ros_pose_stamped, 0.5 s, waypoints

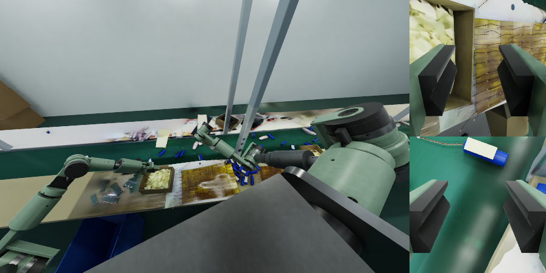R 572 -378 77, 9 -62 -78, -99 -15 0, 42. L 541 118 179, 5 -66 -75, -22 -73 64, 32. Base. Head -24 45. Camera 101 -23 811, 65 -28 -71, -40 -92 0
right_pose: {position: {x: 0.5717, y: -0.3783, z: 0.0766}, orientation: {x: 0.714, y: -0.617, z: 0.250, w: 0.215}}
right_gripper: {position: 0.0417}
left_pose: {position: {x: 0.5405, y: 0.1180, z: 0.1793}, orientation: {x: 0.929, y: -0.095, z: 0.062, w: 0.351}}
left_gripper: {position: 0.0320}
base: {forward: 0.0000, left: 0.0000, turn_left: 0.000}
head: {pan: -0.417, tilt: 0.784}

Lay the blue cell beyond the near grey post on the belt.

right_pose: {position: {x: 0.5635, y: -0.4211, z: 0.0686}, orientation: {x: 0.658, y: -0.669, z: 0.244, w: 0.245}}
right_gripper: {position: 0.0454}
left_pose: {position: {x: 0.5406, y: 0.1180, z: 0.1793}, orientation: {x: 0.929, y: -0.095, z: 0.063, w: 0.351}}
left_gripper: {position: 0.0340}
